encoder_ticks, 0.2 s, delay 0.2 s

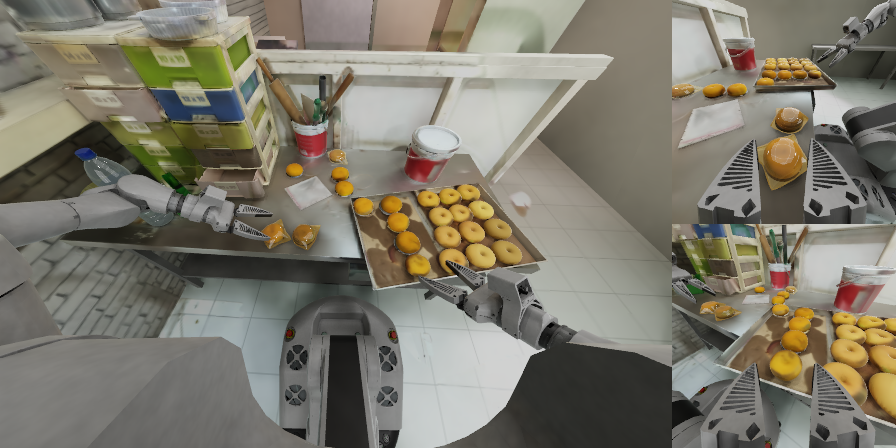R joints -135 -23 35 -145 25 -9 24, 263 -268 82, 72 37 -59, 46 -89 0, 96. L joints -4 81 92 -75 -53 -30 -65, 432 273 70, 11 -81 -58, -99 -13 0, 92. Base. Head 0 54. Camera 48 25 612, 59 1 -81, 1 -100 0
511,1783,2447,402,2335,1945,2327,96,1997,2966,3097,1191,1443,1712,1303,92,0,0,2048,2048,2667

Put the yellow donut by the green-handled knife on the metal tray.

511,1783,2447,402,2335,1945,2327,98,1994,2978,3089,1176,1447,1723,1301,93,0,0,2048,2048,2666
